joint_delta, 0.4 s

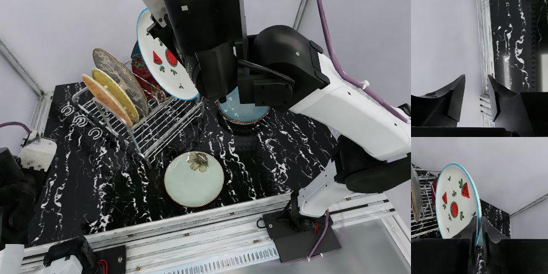R joints 69 89 117 -40 59 -19, 262 -42 492, 98 14 -10, 17 -86 49, 5. L joints 7 31 40 -43 -20 40, 186 412 200, 72 43 -54, -7 -74 -67, 36. Camera -120 2 716, 56 -11 -82, -20 -98 0

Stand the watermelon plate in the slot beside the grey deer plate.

R449587542568445468495 L500500500500500500499
